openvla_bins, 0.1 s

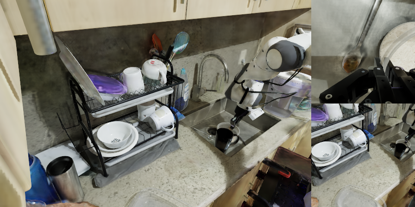R 506 154 1179, -16 83 54, -75 25 -61, 10. Camera 816, 1 -85 -53

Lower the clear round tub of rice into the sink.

128 128 128 128 127 128 0
